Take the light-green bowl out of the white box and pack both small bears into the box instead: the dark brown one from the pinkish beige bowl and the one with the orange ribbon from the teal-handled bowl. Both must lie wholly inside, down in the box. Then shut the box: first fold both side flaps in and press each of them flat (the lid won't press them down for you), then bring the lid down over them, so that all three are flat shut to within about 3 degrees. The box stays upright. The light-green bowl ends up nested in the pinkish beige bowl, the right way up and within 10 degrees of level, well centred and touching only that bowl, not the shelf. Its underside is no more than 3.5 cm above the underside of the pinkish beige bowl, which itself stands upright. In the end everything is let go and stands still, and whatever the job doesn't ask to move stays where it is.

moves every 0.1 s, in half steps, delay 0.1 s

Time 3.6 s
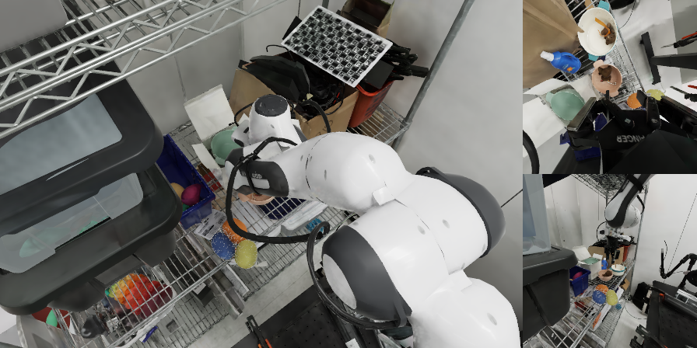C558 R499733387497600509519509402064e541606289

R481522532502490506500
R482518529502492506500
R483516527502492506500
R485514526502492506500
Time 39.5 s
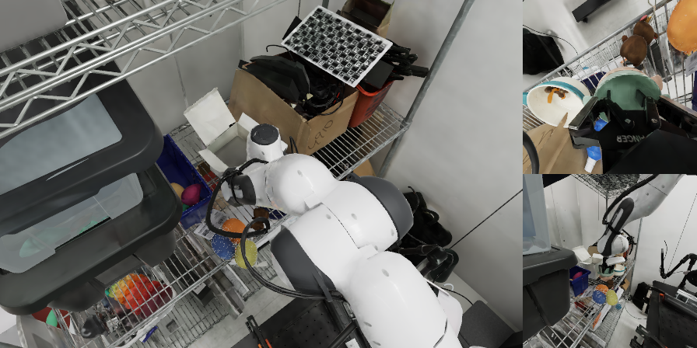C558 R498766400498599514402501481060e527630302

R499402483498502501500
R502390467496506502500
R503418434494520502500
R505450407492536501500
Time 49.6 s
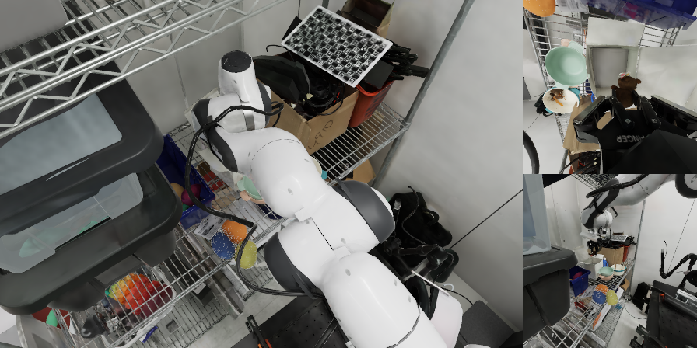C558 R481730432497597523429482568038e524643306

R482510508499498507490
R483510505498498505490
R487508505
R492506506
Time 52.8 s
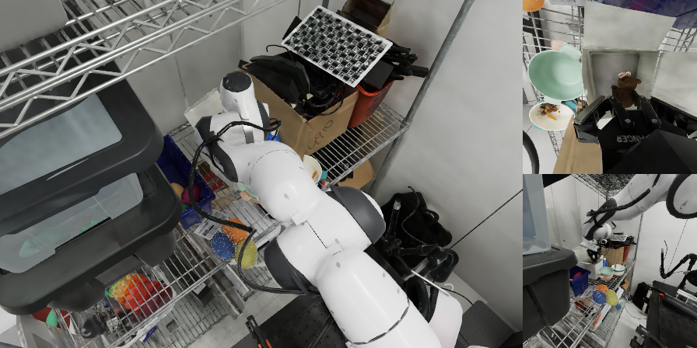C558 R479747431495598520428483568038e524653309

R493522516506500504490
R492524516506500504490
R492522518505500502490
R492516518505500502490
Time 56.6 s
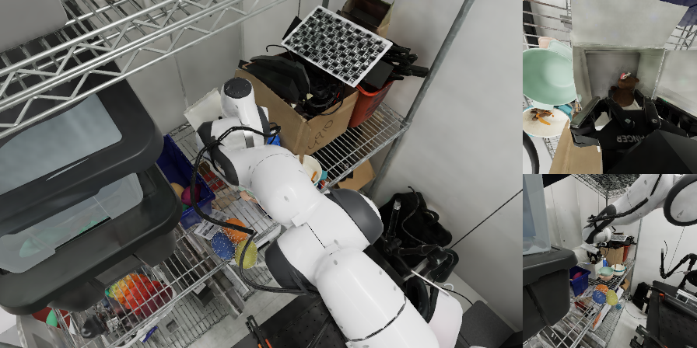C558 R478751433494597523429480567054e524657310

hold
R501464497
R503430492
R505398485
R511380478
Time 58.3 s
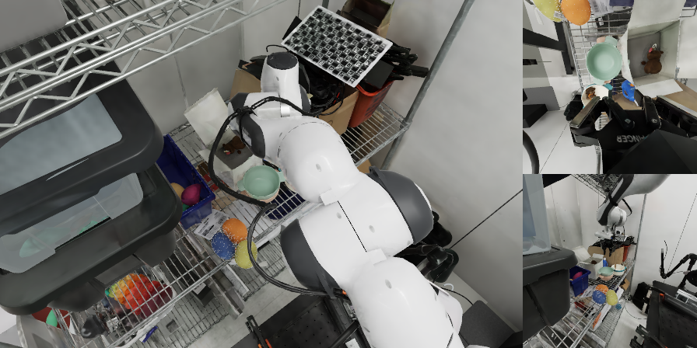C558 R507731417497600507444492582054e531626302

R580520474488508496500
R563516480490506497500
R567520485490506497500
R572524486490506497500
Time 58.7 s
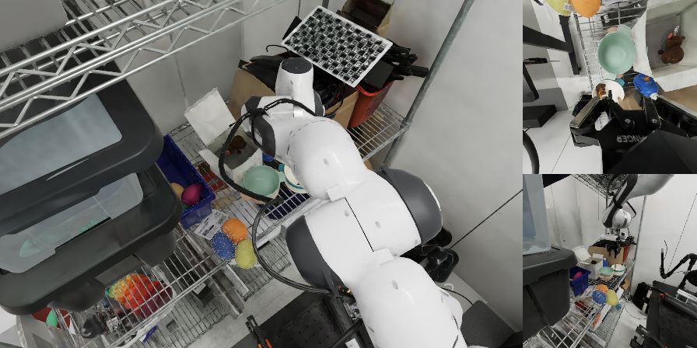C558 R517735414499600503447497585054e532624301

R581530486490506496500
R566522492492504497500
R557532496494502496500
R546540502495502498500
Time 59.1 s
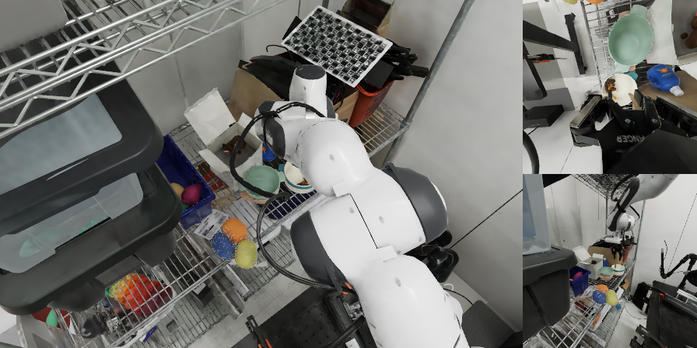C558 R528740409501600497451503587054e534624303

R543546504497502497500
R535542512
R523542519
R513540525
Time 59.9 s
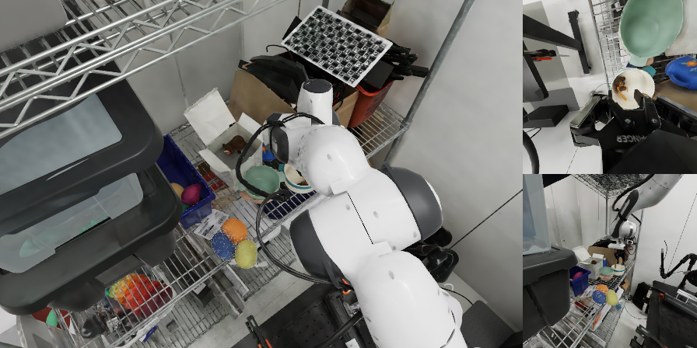C558 R534751406503600494453507588054e534627305

R503524529
R501526530
R501522530
R502516532
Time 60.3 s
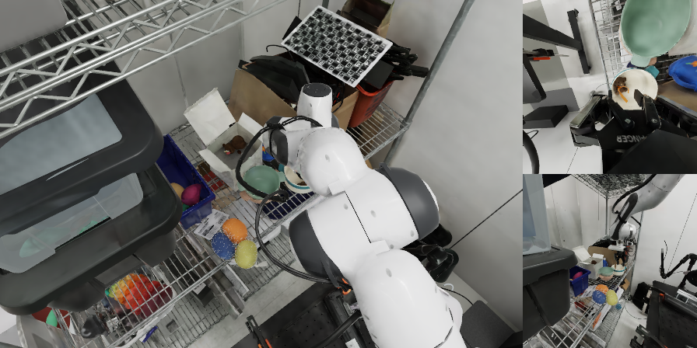C558 R534754406503600494454507588054e534628305

R502510532
R500506532
R500506532
R500506532
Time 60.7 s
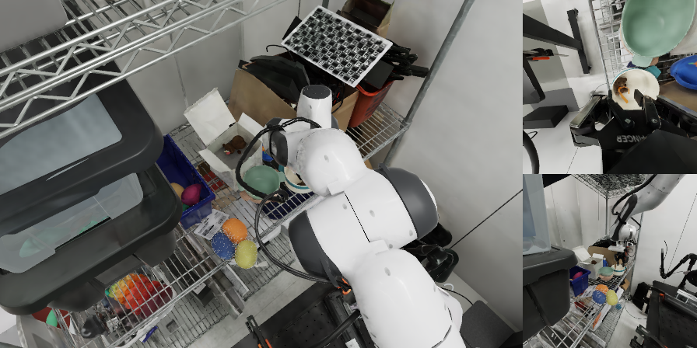C558 R535755406503600494453507588054e534629306

R500504530
R498502527
R497500519
R495500509
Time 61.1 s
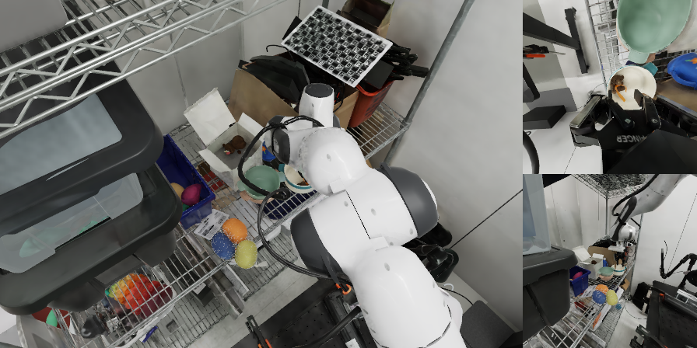C558 R535755409502600495453505588054e535631307

R496500502
R497498497
R500498496
R500496496
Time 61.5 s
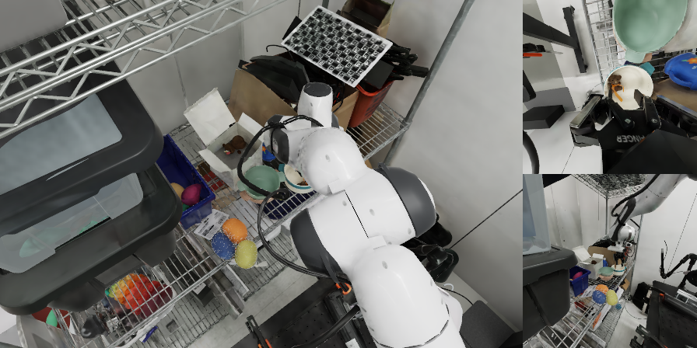C558 R534756410502600496452504588054e535632308

R501498493
R501498493
R501498493
R502498495
R500496496
R501496497
R501496497
R501496497
R501496497
R501496497
R501496497
R501496497
hold
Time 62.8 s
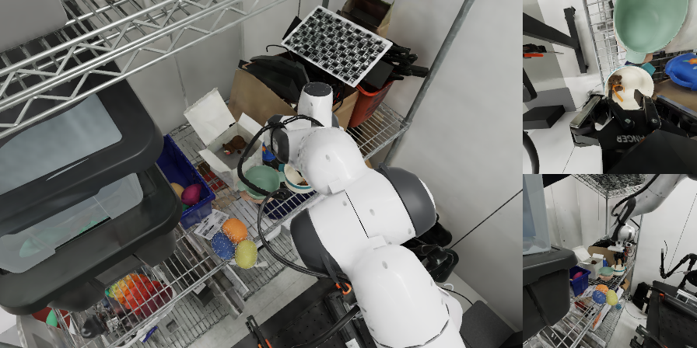C558 R535756410502600496452505588054e535632308

hold
hold
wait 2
R501522497
R501544497
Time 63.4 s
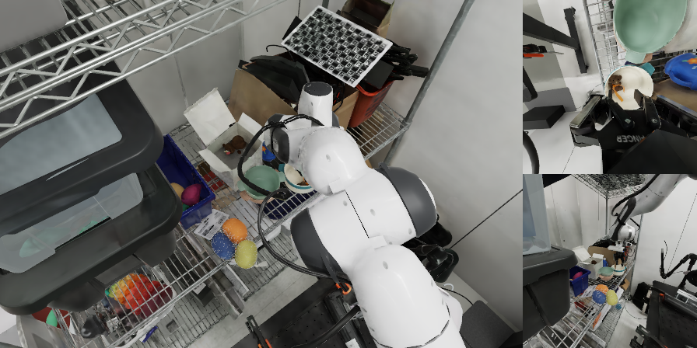C558 R535755410502600495452505588054e535632308

R502560499
R498568505
R498564512
R499558518
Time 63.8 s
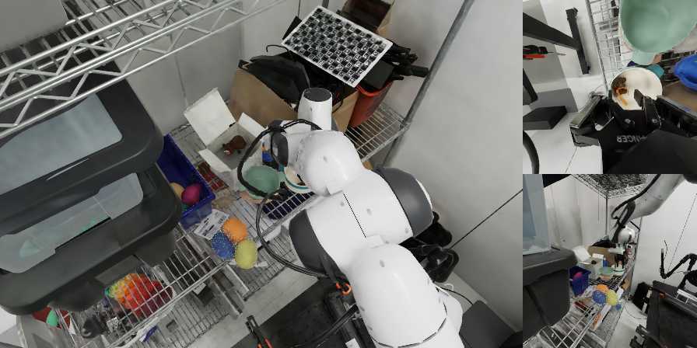C558 R535760407503600493453507588054e534633308

R498552520
R498558520
R498558520
R498564520
R498570520
R498576520
R498582520
R498582520
R498582520
R498582520
R499582520
R499582520
R499582520
R499582520
R499582520
R499582520
R498564516
R499544513
R499526509
R500506506
R499492507
R499480507
R496482517
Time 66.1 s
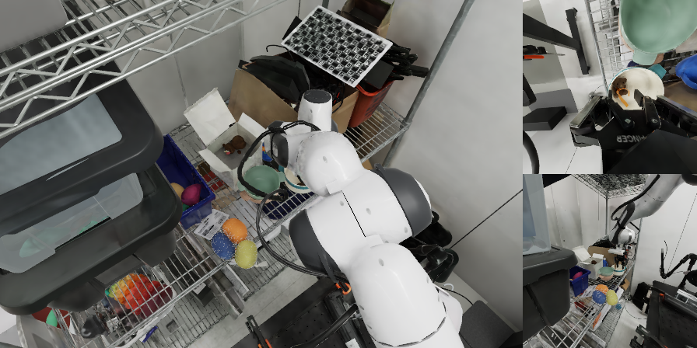C558 R535761407502600493453507588054e535634309

R495486526
R498494520
R499500518
R501512517
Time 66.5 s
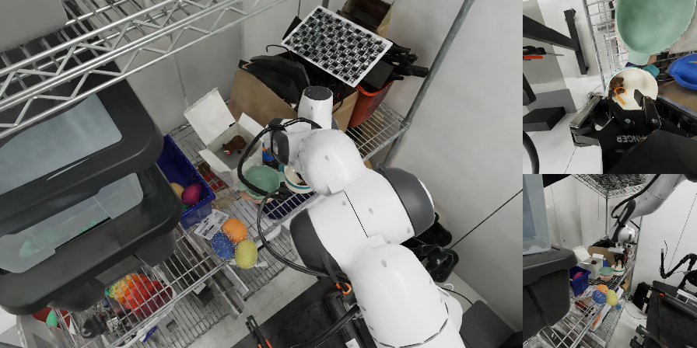C558 R534758408501600495453505588054e535633308

R500520515
R500530515
R500538515
R502544514
R501546517
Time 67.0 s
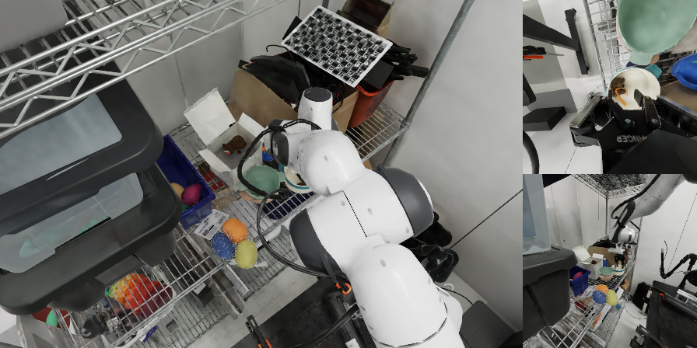C558 R535760408502600494453506588054e535633308

R499546520
R499548520
R499556520
R499562520
R499566520
R499572520
R499578520
R499582520
R499582520
R499582520
R499582520
R499582520
R499582520
R499582520
R499582520
R499582520
R500554515
R500524511
R500494506
R499466503
R500466500
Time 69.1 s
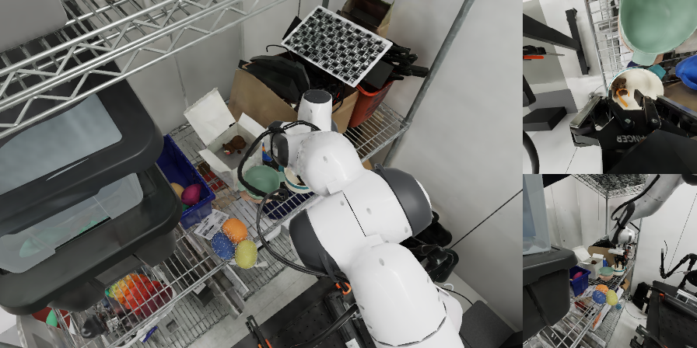C558 R535761407502600493453507588054e535634309

R500470500
R504484498
R506496498
R506506504502498495500
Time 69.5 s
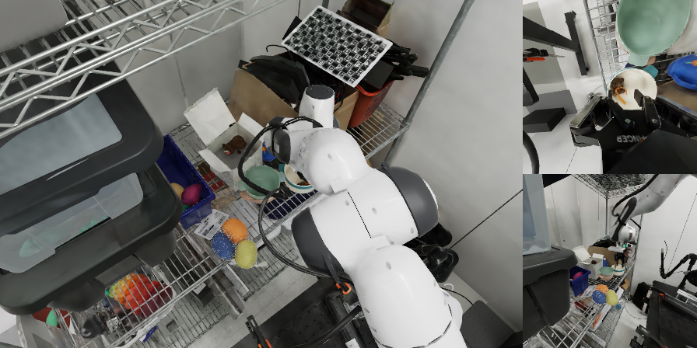C558 R534757407500600495454505589054e535631307

R504512509502496495500
R502512516502496495500
R502516521502496495500
R503520527502496495500
R500522532502496495500
R500520532502498495500
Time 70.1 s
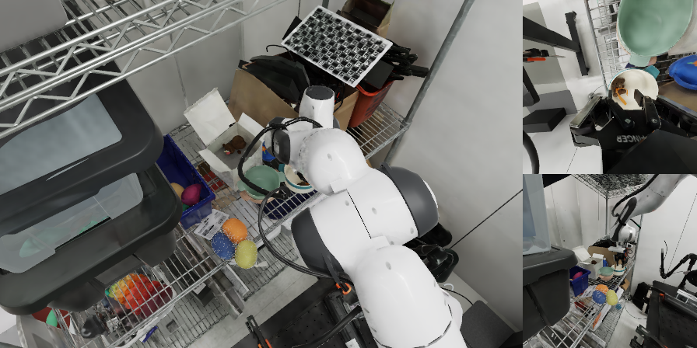C558 R534757407500600494454505588054e535631307

R501518530502498495500
R503516527
R504514524
R505512524
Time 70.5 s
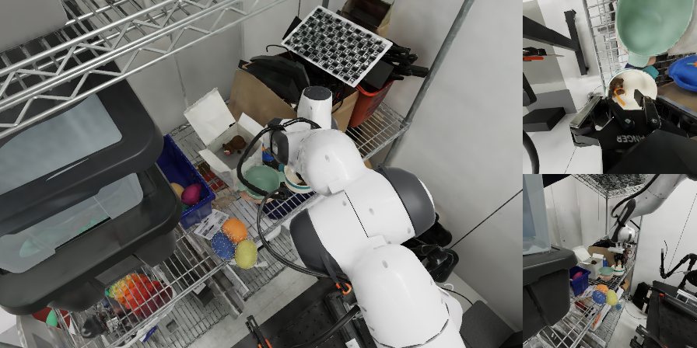C558 R533758408501600495453505588054e535632308

R505512522
R504510520
R502508514
R499504509
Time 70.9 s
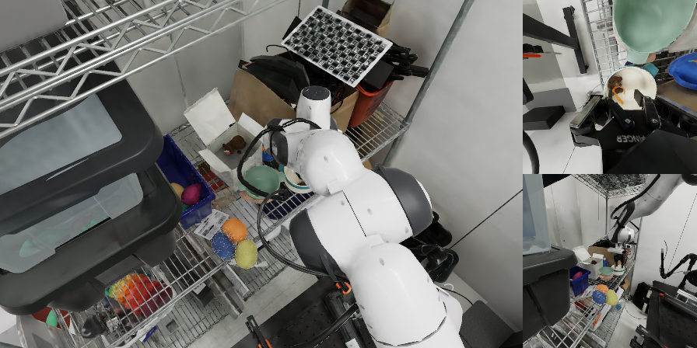C558 R534759410503600495453505588054e535634309

R497500503
R496496500
R497496497
R496496495
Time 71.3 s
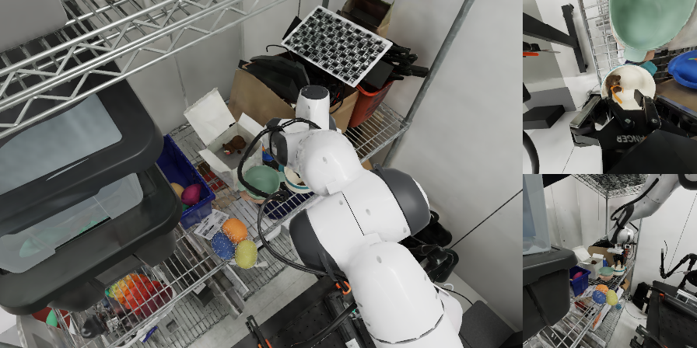C558 R534760411503600496453505588054e535636310

R498498494
R498498494
R500498496
R500496496
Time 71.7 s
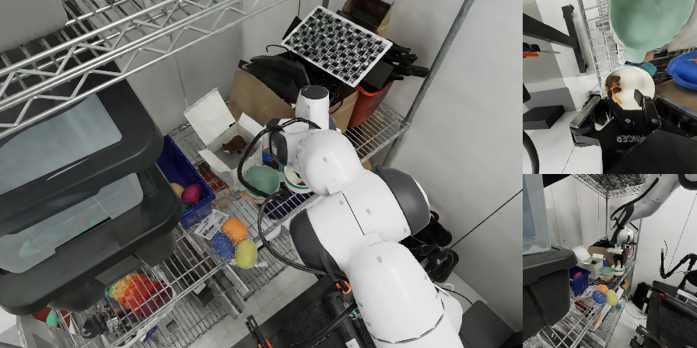C558 R534760411503600495453505588054e535636310

R500496496
R500496496
R500496496
R500496496
R500498496
R500498496
R500500496
R500500496
hold
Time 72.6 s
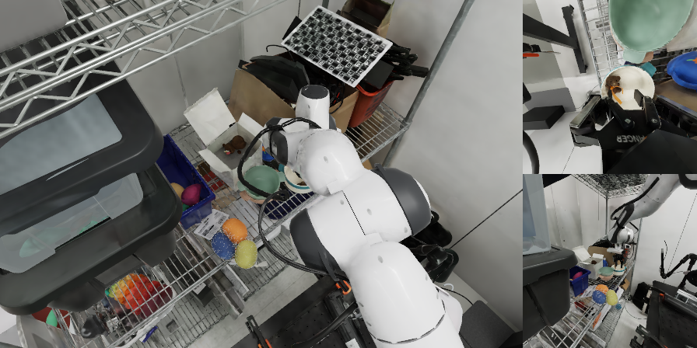C558 R534760411503600495453505588054e535635310

hold
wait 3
R500510500
R502520499
R502530499
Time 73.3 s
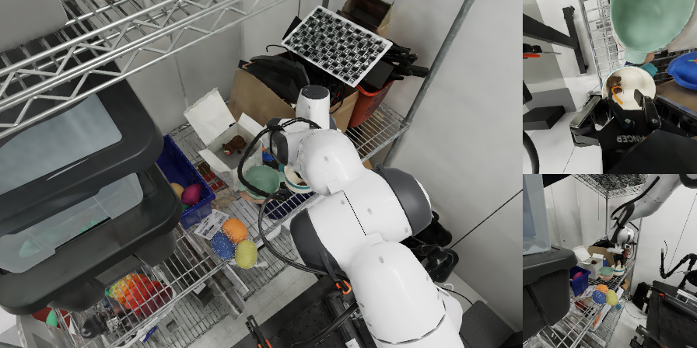C558 R534760410503600495453506588054e535635310

R503536501
R506540504
R509544505
R508544508
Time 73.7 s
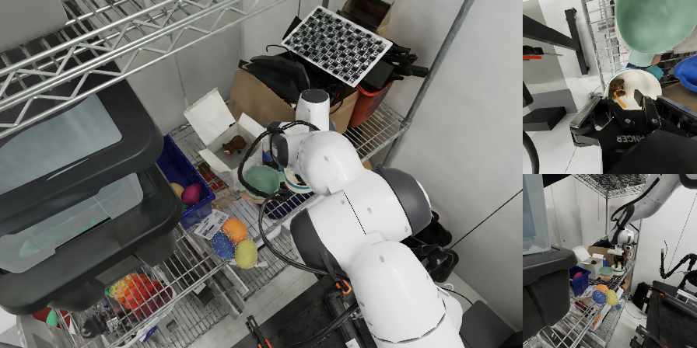C558 R534763408502600493453507588054e535636310

R506542510
R505540513
R503536514
R504536516
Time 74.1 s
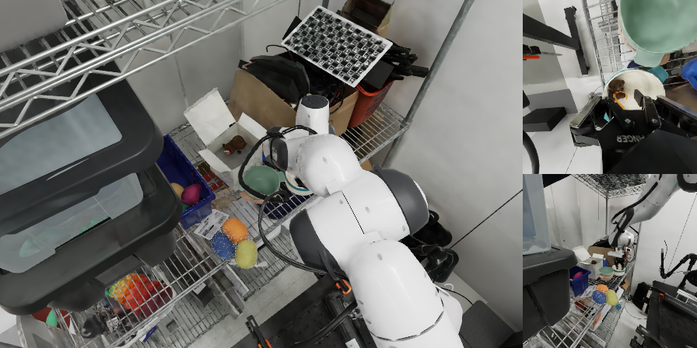C558 R535767407503600493453507588054e535637311

R502536516
R503532518
R501526519
R501522519
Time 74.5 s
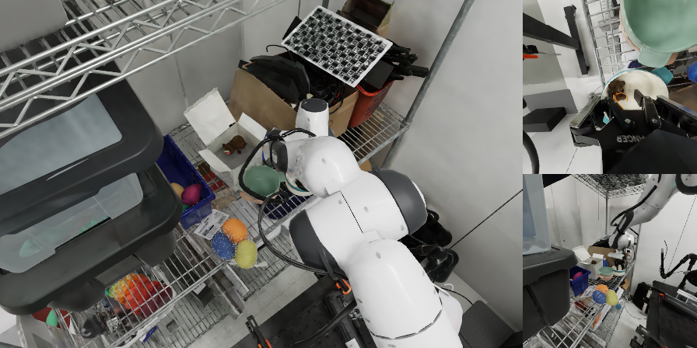C558 R535769407503600493453508588054e535639311

R499520520
R499520520
R499518518
R498516516
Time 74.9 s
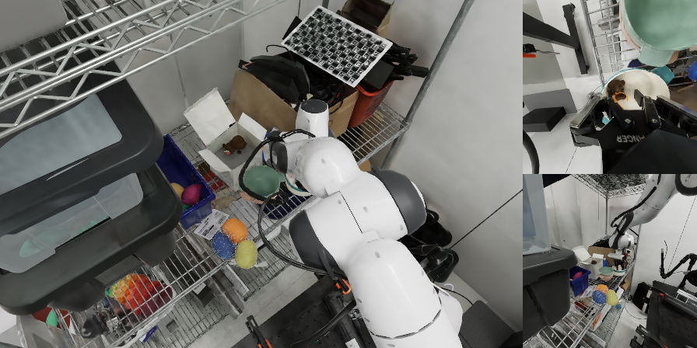C558 R535770407503600494453507588054e535639311

R497516514
R498514512
R497514510
R497514510
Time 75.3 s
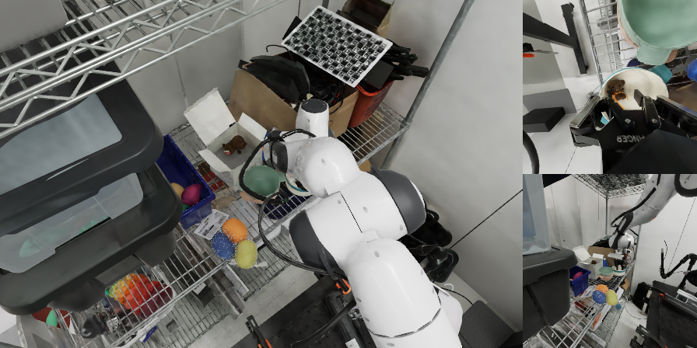C558 R535770408503600494453507588054e535640311

R497514510
R495514515
R491514521
R487514527
R485516528
R483516527
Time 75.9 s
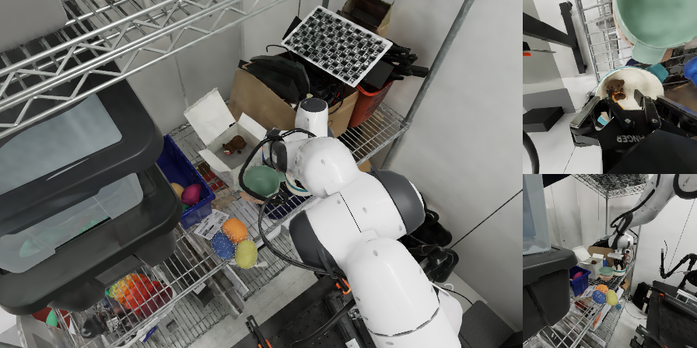C558 R535770410503600496453505588054e535641312

R483510527
R486506519
R491506510
R493490503
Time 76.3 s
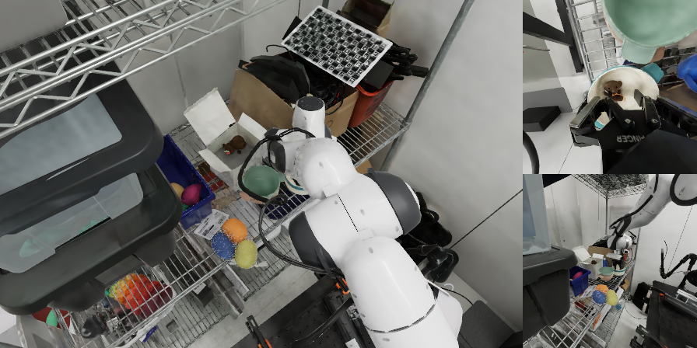C558 R533771414503600497452504587054e535644313

R495472498
R495462493
R497452488
R500456478
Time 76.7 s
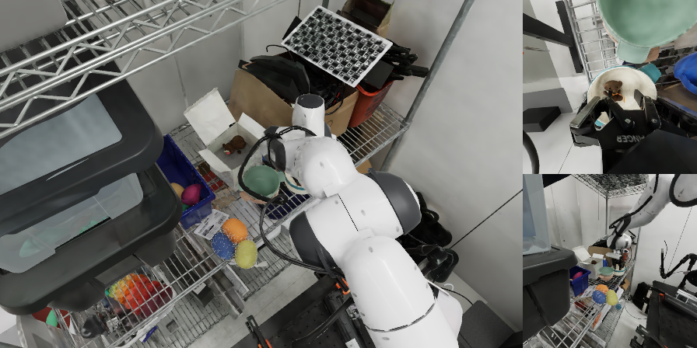C558 R533770415503600497452504588054e536644313

R501462471
R504470464
R506476461
R503478464
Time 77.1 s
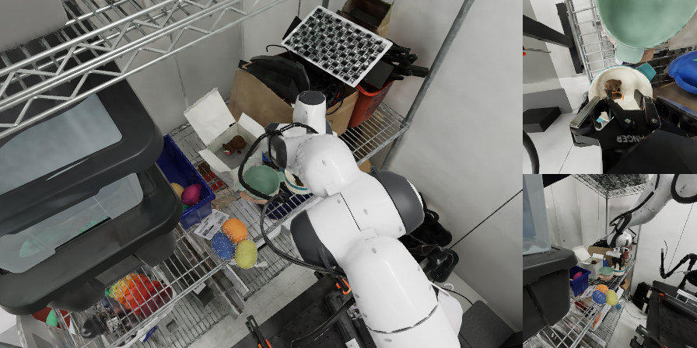C558 R532767415502600497452504588054e536642313

R500478470
R500478474
R501478476
R503482477
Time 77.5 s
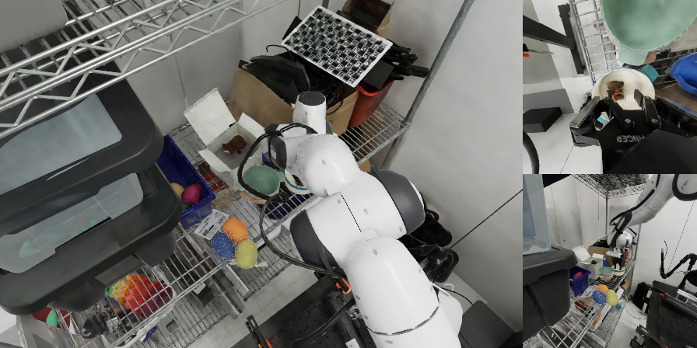C558 R532767413502600496452504588054e535641312

R505488481
R507498486
R506504493
R504506498
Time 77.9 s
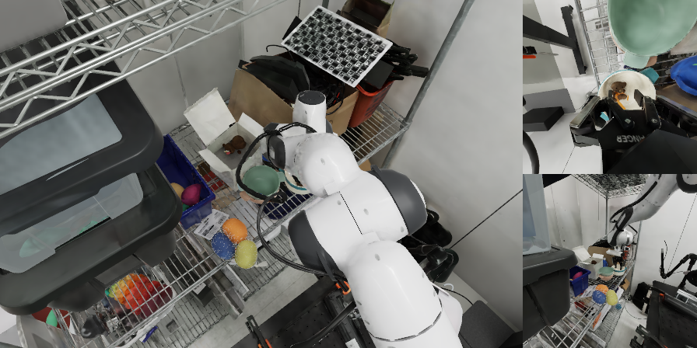C558 R532764410503600495453505588054e535638310

R502506504
R499504507
R499502507
R499502507
R499502507
R499502507
R499502507
R499502507
R498502505
R498502505
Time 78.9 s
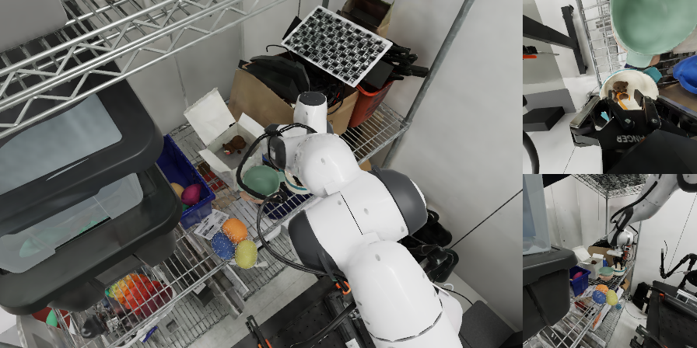C558 R533764410503600495453506588054e535637310

R498504505
R500504504
R499504503
R501504502
hold
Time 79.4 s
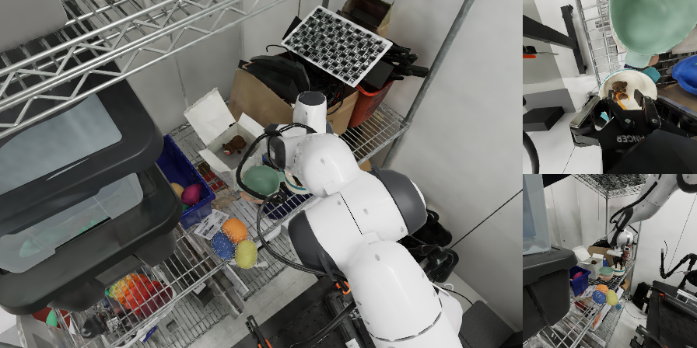C558 R533764410503600495453505588054e534638310

hold
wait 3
R500508496497496499500
R501518493495492498500
R503524490495492498500
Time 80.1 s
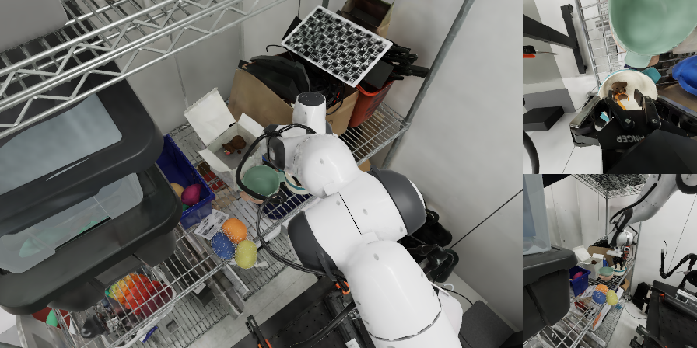C558 R533765410503600495453506588054e534638311

R503528490495492498500
R501524491496494500500
R500522494496494500500
R498520496
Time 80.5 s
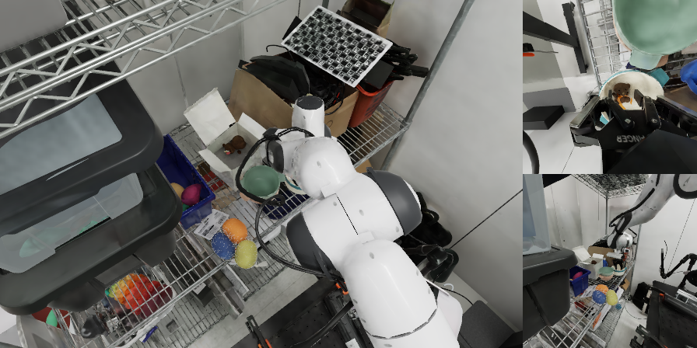C558 R533769409504600494452507587054e534641311

R497518497
R497516497
R497510499
R497506499
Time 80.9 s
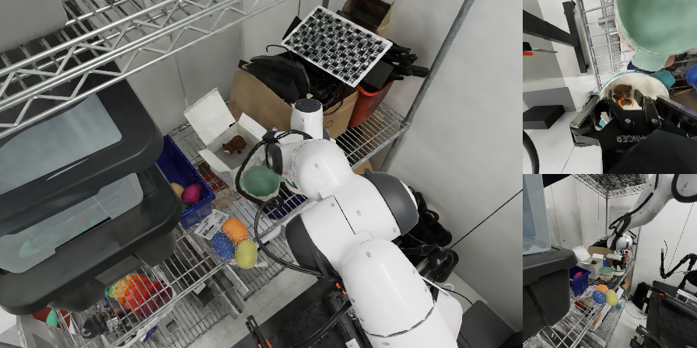C558 R533771409505600493451508587054e534643312

hold
hold
R497500497
R497500497
hold
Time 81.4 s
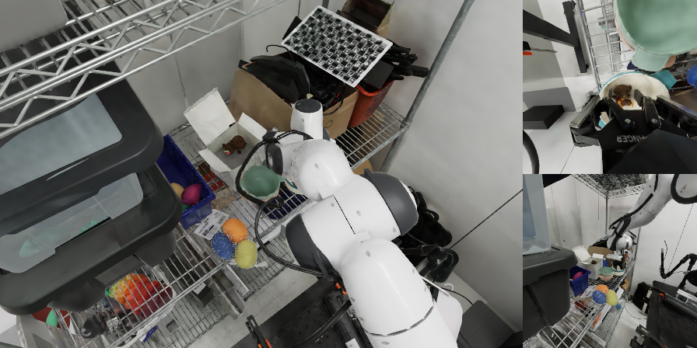C558 R533772409505600493451508587054e534643312

hold
hold
R500498496
R500498496
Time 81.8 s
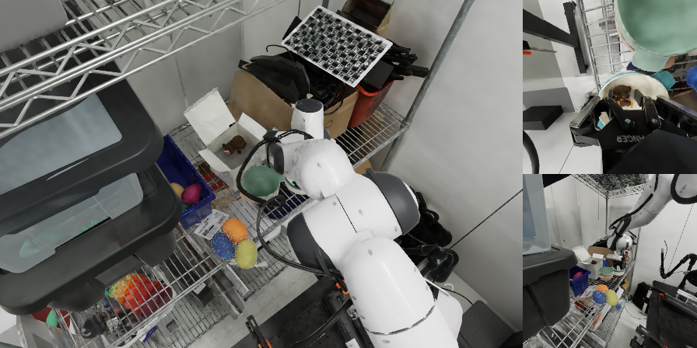C558 R533772409504600493450508586054e534643312

R500498496
R503498497
R503498497
R503498497
R503498497
R501498497
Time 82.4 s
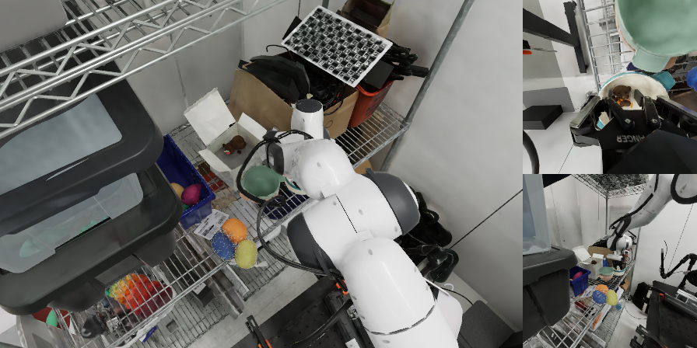C558 R533772409504600493449508586054e534643312

R501498497
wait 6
R500498500500502500460
R500498500500502500460
R500498500500502500460
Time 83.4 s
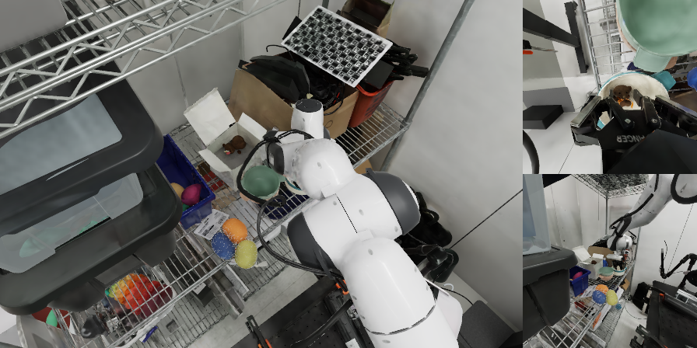C558 R533772409504600493449508586045e535643312

R500498500500502500466
R499500498500502500472
R499500498500500500474
R499502498500500500479
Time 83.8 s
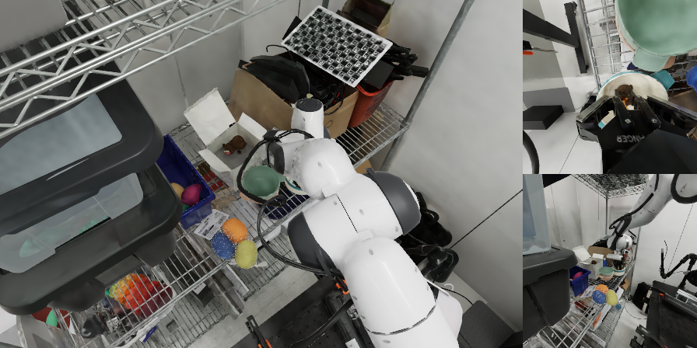C558 R533772409504600493450508586026e535643312

R501504497500500500481
R501504497500500500481
R501502497500500500481
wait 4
R500478500
R500454500
R497420499
R495390498
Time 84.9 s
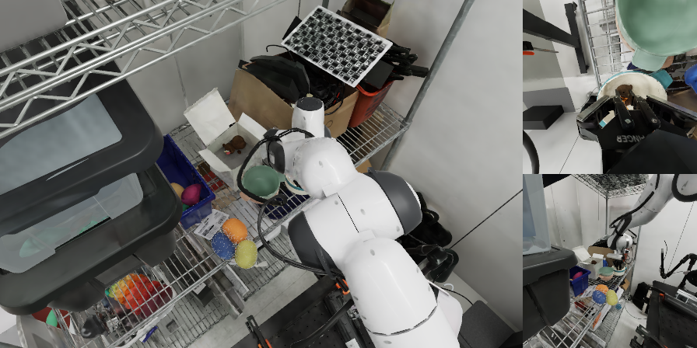C558 R533770409504600493450508586025e535641312

R490368497
R487358495
R459362495
R435372494
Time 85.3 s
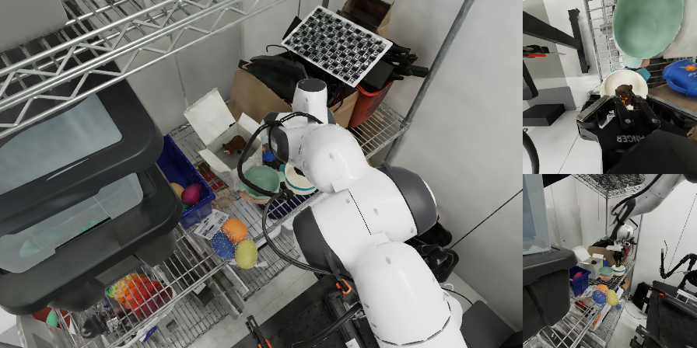C558 R531752410503600493449508586025e536632308

R419400497
R412424502
R413442510
R437462515502500495490
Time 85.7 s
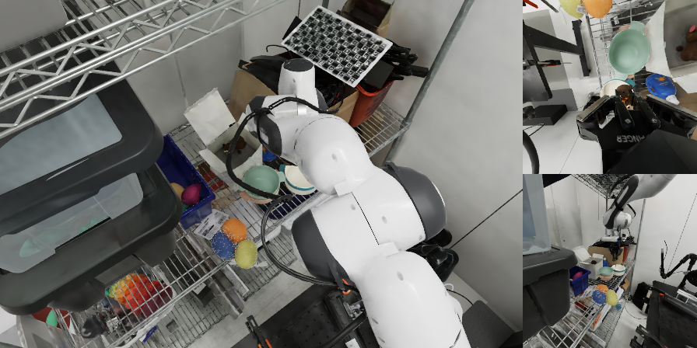C558 R521738408502600492450508586025e535625304

R436470522504498494490
R428474525505498496490
R414476529505498496490
R427484528
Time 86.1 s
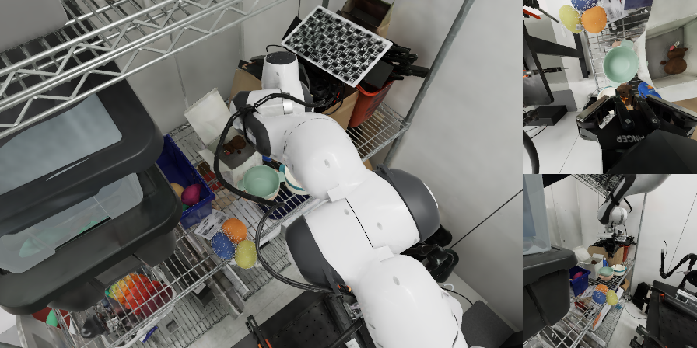C558 R509732408502600493449507586025e532625302

R420496531506496498490
R415506535508494499490
R407510536509492501490
R419510534508494499490
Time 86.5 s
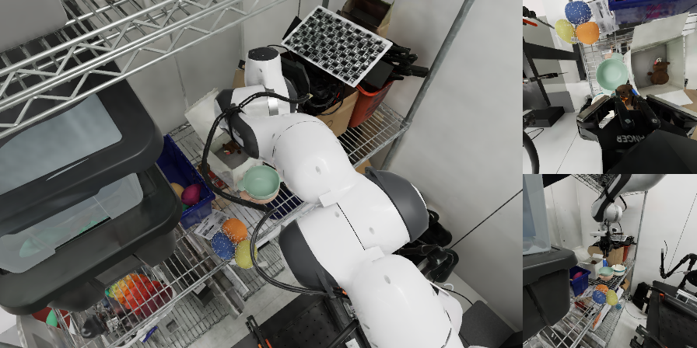C558 R500729410501600494449505586025e530628302

R424510531508494499490
R432510530506494500490
R438510528506494500490
R443510524506496500490
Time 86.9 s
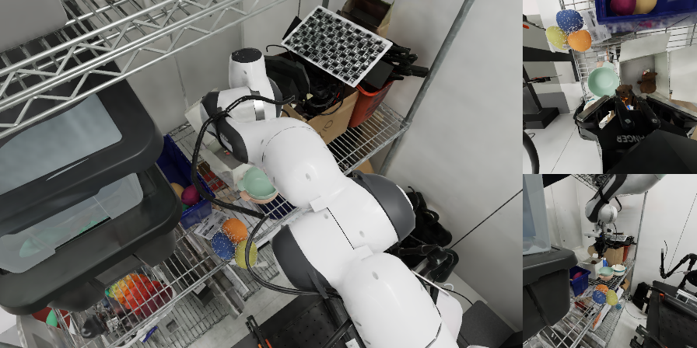C558 R489730412500600498446502584025e527633304

R448510521504496500490
R454508519
R457508518
R461508516504496500490
